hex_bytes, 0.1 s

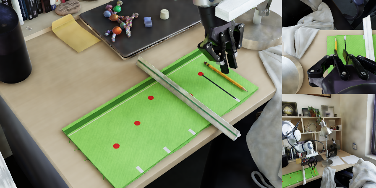R 205 646 726, 29 90 -32, -78 3 -62, 24. Camera 701, -1 71 70, 100 1 0

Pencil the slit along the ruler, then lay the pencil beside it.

7EA8068257F480C80ABA4
